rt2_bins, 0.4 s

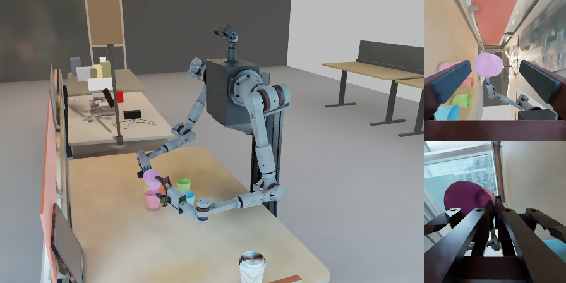R 489 101 173, 3 99 -10, -16 -10 -98, 3. L 494 199 211, 34 -94 8, 0 9 100, 78. Base. Head 0 50. Camera 806 1665 956, -34 -87 -34, -93 37 0

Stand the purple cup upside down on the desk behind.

0 131 125 132 151 127 127 255 129 123 126 128 128 128 0 128 128 128 128 128
